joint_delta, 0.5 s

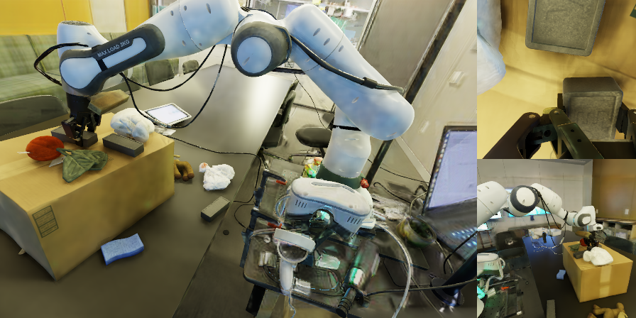R joints 18 57 -12 -63 11 128 -1, 798 139 276, 14 1 -99, -11 99 -1, 45. Camera 180 661 691, 17 -84 -52, -95 -28 15

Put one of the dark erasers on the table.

R521387495407493476498460
